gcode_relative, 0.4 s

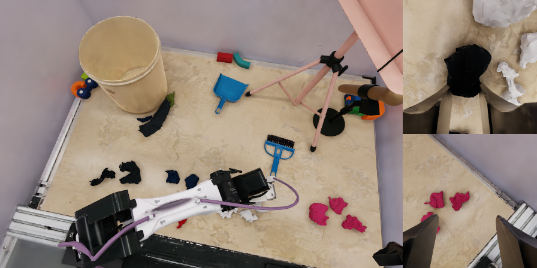R 123 -432 240, 60 -65 -47, -74 -67 -2, 69. L 209 -67 16, 10 -29 -95, -94 -34 1, 30. Camera 147 10 755, 32 6 -94, 19 -98 0

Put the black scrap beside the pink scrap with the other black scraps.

T1 G91 G1 X17.4 Y29.4 Z-10.8 A8.6 B1.6 C7.8 S55.8
T2 G91 G1 X4.0 Y5.0 Z44.6 A-0.2 B0.0 C0.0 S26.0
